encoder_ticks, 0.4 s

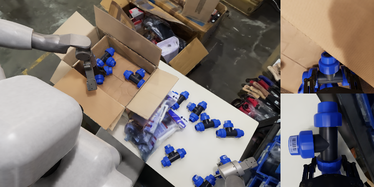R joints 41 80 -92 -81 129 19 -37, 263 -591 68, 7 -31 -95, -61 -76 20, 56. L joints -102 55 127 -111 2 4 -63, 350 235 215, 0 1 -100, -63 78 0, 63. Camera 108 -176 1058, 30 18 -94, 50 -86 0
2517,2963,1006,1121,3513,2269,1630,56,884,2674,3490,782,2065,2090,1328,63

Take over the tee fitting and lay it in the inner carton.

2536,3001,1021,1079,3521,2286,1607,15,853,2691,3478,769,2046,2079,1298,72
